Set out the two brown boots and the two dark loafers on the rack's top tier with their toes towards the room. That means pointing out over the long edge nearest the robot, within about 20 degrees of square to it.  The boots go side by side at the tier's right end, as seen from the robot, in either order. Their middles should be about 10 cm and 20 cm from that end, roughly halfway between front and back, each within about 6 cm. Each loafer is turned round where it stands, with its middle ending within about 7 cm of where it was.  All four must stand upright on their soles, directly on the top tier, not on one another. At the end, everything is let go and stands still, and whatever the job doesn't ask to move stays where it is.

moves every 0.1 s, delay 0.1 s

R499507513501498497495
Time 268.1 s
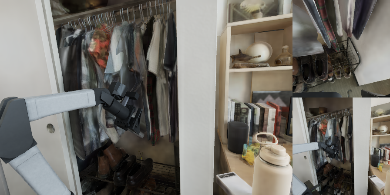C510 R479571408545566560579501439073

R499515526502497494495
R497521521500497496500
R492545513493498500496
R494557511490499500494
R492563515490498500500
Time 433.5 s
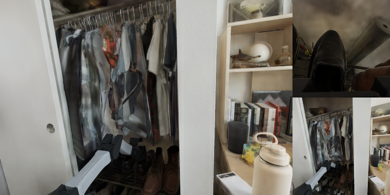C510 R490669496546556569589466469034

R499502498
R499502498
R499502498
R499502498
R499502498
R498502498
R499502498
R498502498
R499502498499499501466
R499502498499499501466
R500499499499500500481
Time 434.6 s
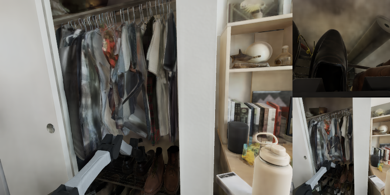C510 R490671495546556569589466469005

R498497503
R498497503
R499496503
R499496503
R499496503
R499497503
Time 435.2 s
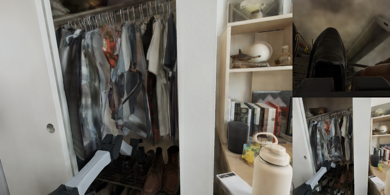C510 R490671494546557568589466469005

R500496503
R500497503
R500497503
R500497503
R500497503
R500497503
R500497503
R500497503
R501497502
R501497502
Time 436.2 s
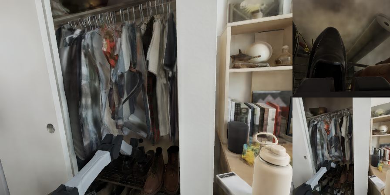C510 R490671494545558568589466470005

R500497502
R500498502
R500498502
R500498502
R500498502
R501498502
R501498502
R500498502
R500498502
R501485505502500499496
R502472508504500499496
R503457510505500498496
R504441512506500498496
R504423512508500497496
R505427512508501497496
R507418512508502496496
R509427511508503496496
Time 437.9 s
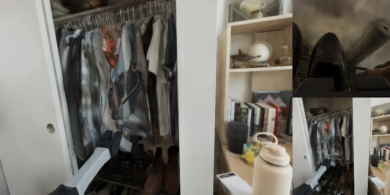C510 R488664495542558570590468472005

R508413508508503495496
R509419509509504495496
R509427509509504495496
R509415508509504495496
R508425505508504495496
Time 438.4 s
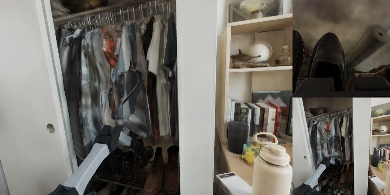C510 R488654495542558570591468472005

R506417502508500495496
R507423504509500495496
R505416502508497495496
R506424503508498494496
R504428499508492494496
